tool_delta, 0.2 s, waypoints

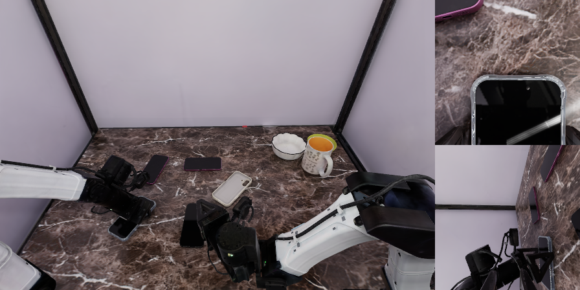R -45 510 362, -48 11 87, 12 99 -6, 23. L -270 650 452, 18 92 36, 90 0 -44, 92. Camera 666, -1 64 76, 100 1 0

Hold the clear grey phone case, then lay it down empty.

R500500500500500500499 L503503503500501502501
